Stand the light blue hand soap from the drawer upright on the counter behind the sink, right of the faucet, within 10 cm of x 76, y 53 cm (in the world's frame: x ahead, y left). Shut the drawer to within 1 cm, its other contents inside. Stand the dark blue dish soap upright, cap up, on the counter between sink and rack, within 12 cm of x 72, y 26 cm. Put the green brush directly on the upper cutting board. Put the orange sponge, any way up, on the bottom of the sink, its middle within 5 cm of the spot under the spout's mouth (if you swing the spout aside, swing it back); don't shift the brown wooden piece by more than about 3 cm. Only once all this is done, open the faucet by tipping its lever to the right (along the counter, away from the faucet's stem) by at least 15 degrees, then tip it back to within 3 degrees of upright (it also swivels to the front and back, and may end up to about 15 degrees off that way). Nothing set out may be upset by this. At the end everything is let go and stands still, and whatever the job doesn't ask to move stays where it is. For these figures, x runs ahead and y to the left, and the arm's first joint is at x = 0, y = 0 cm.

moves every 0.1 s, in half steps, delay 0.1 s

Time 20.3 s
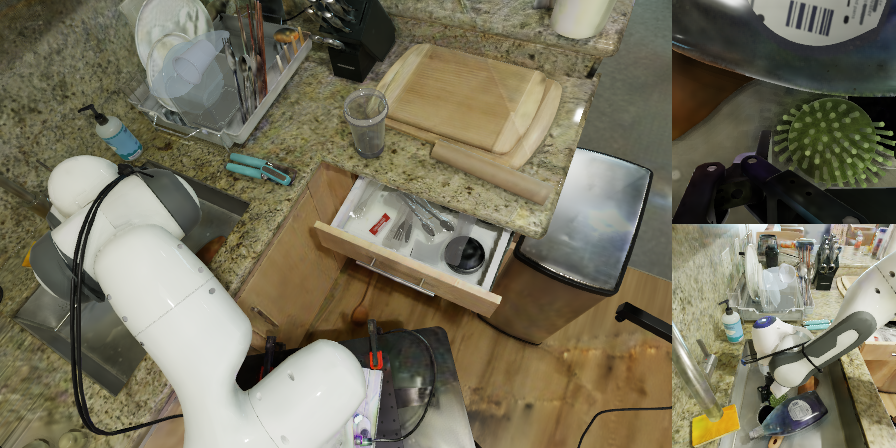C561 R335742365504599484402501482089e407609310

R492520512507498502500
R493508513505498503500
R493502513507498502500
R494502512504498502460
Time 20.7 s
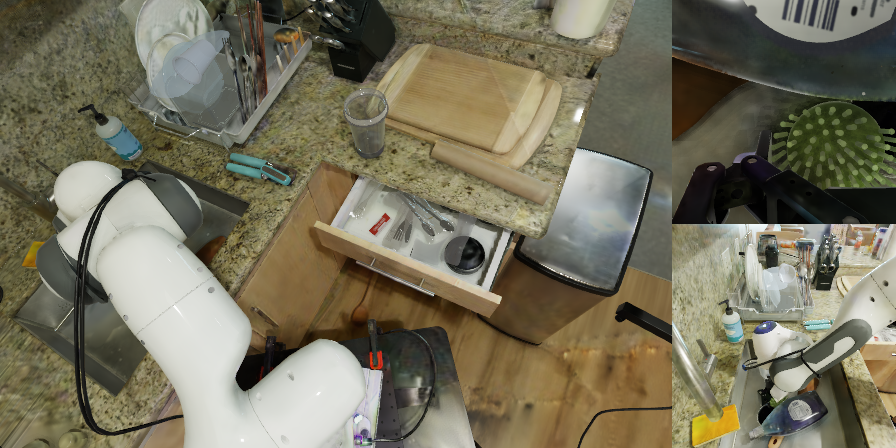C561 R335744365504599484402501482089e406612310

R495504509504498502460
R496504508504498502460
R499506506504498502460
R501504504503498500460
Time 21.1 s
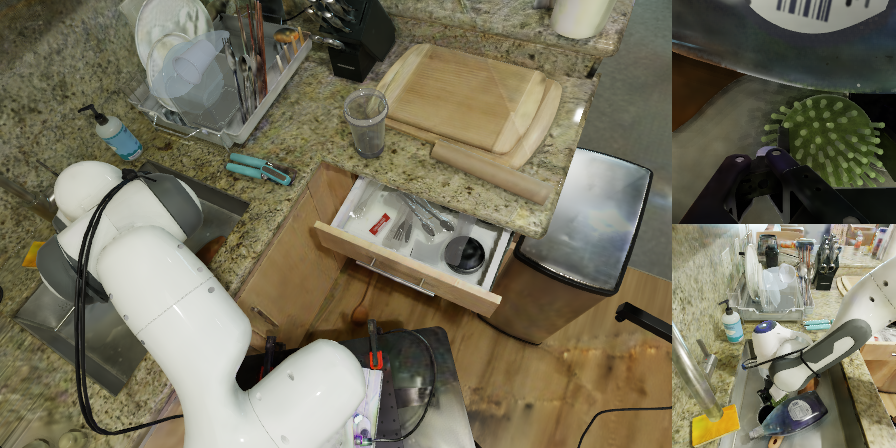C561 R334745366502599485402500482055e406612310

R503502500502498499460
R504502499502498499460
R505502496502500499460
R505502496500500500460
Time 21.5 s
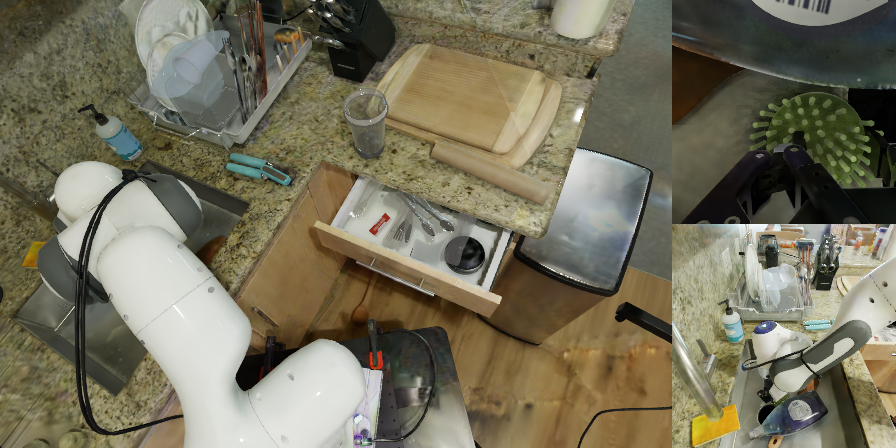C561 R334745367503599486402500481046e406612310

R505502496500500500460
R505502496
R505502496
R505502496
R505502496
R505502496
R505502496
R505502496
R505502496
R505502496
R505502496
R505502496
R505502496
R505480496
R505460496
R505416496
R505374496
R509332495
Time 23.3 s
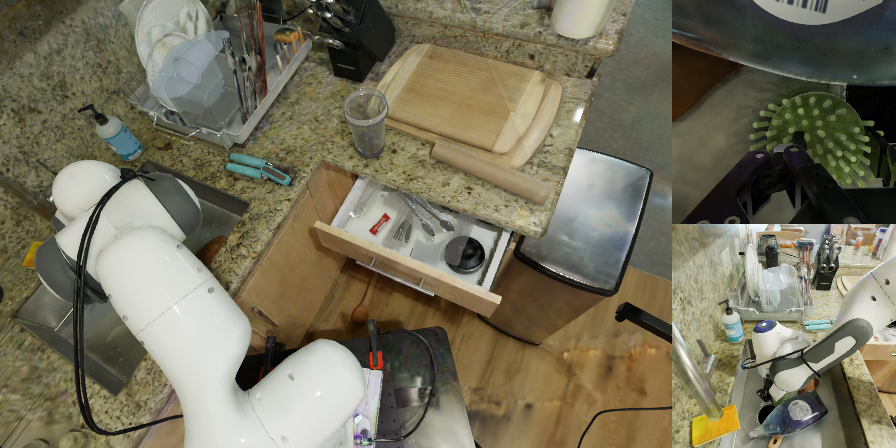C561 R333740368502599488402499481046e407608309

R517308489
R529298485495496497490
R538298480492494496490
R545316479490490497490
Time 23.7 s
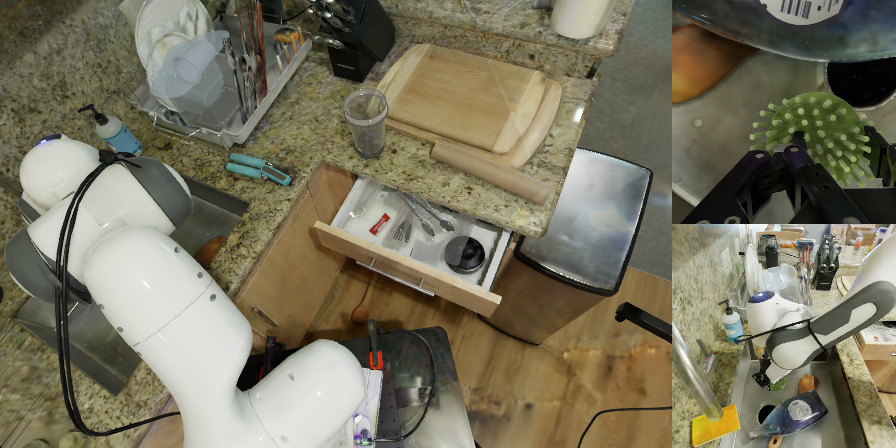C561 R333714371503599490402501480046e411595305

R549336481492486499490
R543376481490486500490
R537406479490488500490
R523442474491492502490
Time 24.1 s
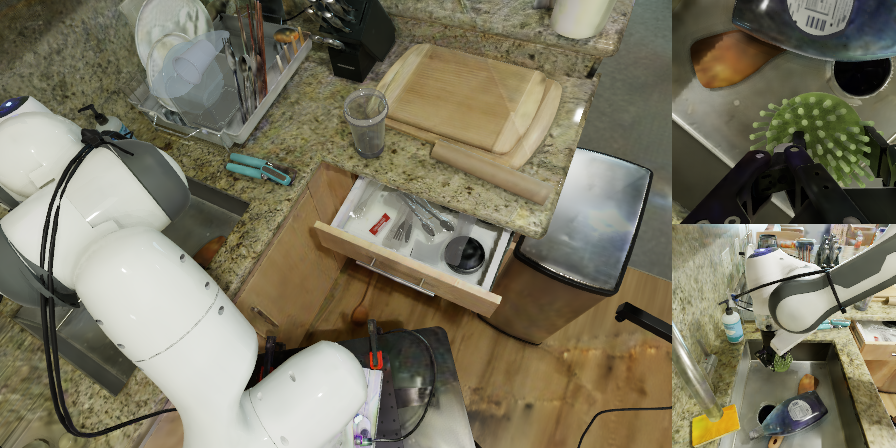C561 R339694372505599490403502476046e416585301

R513466474491494502490
R506478472491494502490
R504480473491496502490
R503478478491496502490
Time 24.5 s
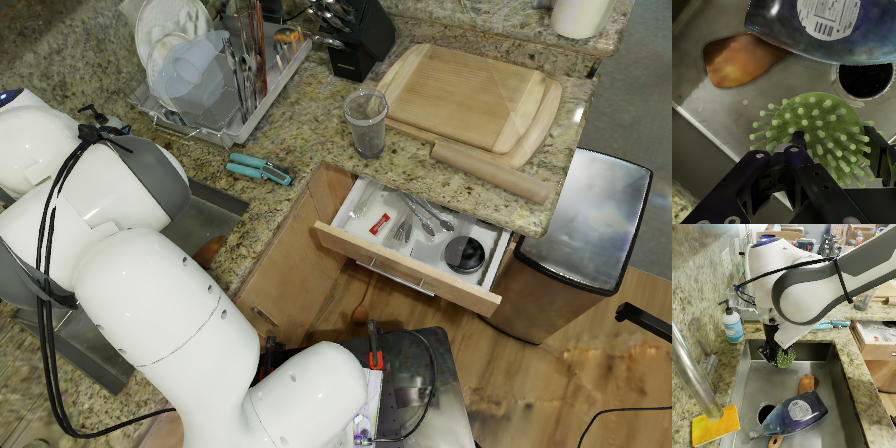C561 R340693371506599490403503475046e417583300

R502476480492496503490
R502478483492496503490
R503482488494498502490
R503490490
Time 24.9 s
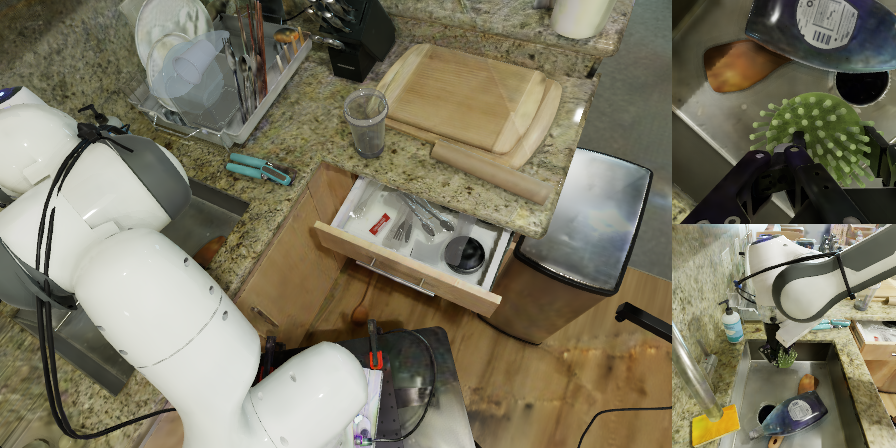C561 R341690369505599487404501473046e418582300

R501498494
R499504498
R498506501
R498504501
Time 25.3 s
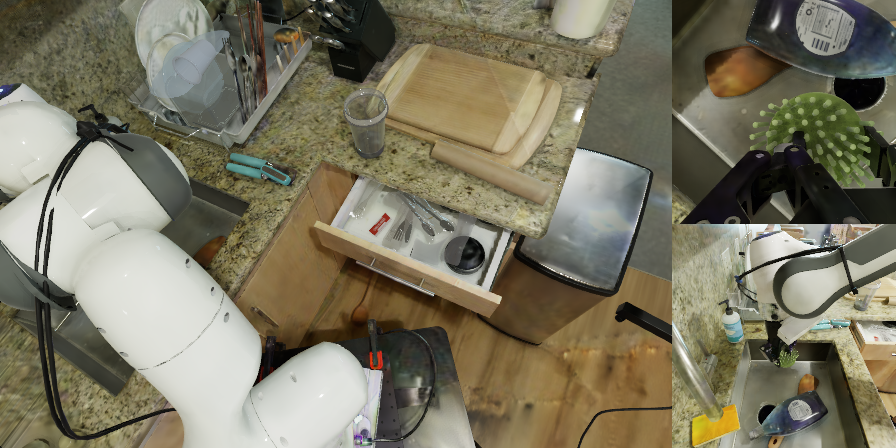C561 R341689368505599486404501473046e419581300

R497502502
R497502502
R497502502
R497502502
R497502502
R497502502
R497502502
R497502502
R497502502
R497502502
R497502502
R497502502
R518500506501502502490
R539498507501504502490
R583494511501508502490
R623486510501512502490
R663478508501514502490
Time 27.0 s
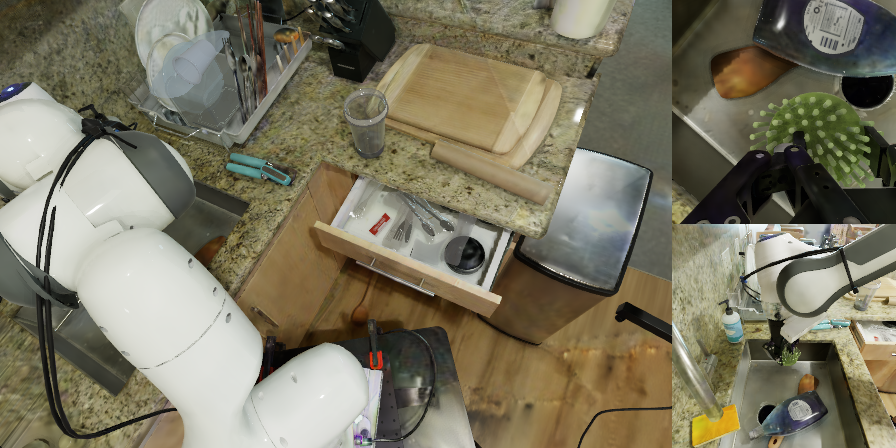C561 R348691371504599485403501476046e422579299

R685470504501514502490
R695466498501514502490
R697466491503514500490
R693468489504514502490
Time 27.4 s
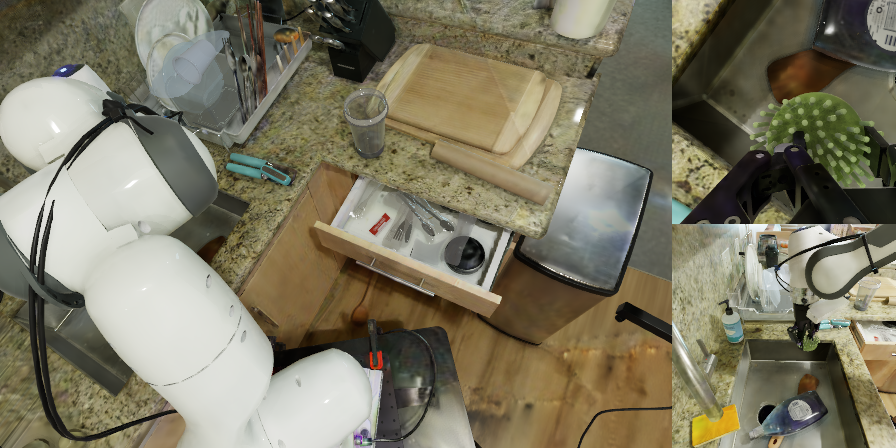C561 R375688375503599484401501485046e432571296

R689470487504514502490
R688470488504514502490
R686472490502514503490
R683472492502514503490
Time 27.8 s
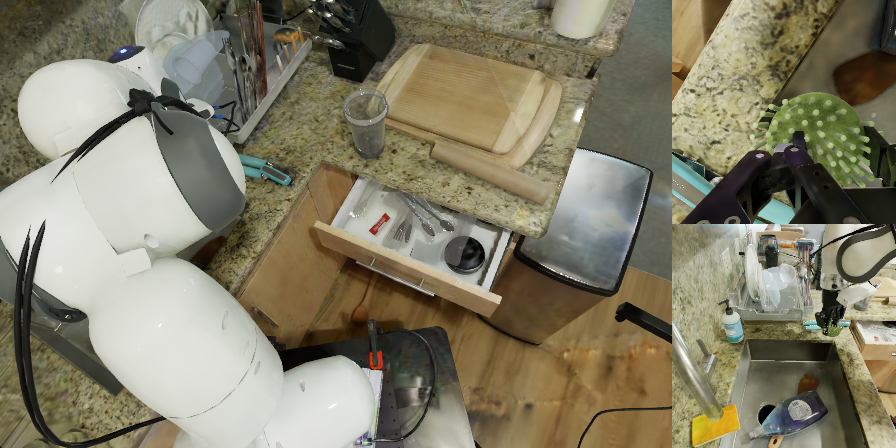C561 R403685377502599484400501493046e442564289

R680472495504514502490
R678474496504514502490
R675474498505514503490
R675476504505514503490
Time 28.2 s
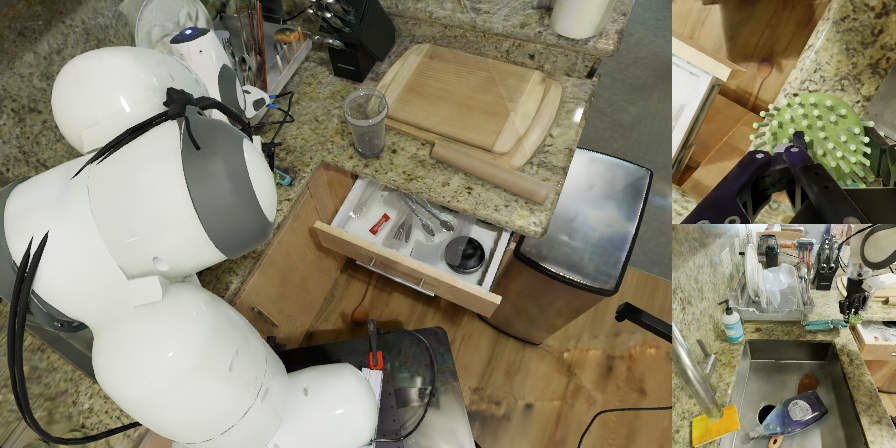C561 R432682379501599484400501502046e450560285

R674476510505514503490
R670478518507516502490
R668480525506516501490
R664482536507516499490
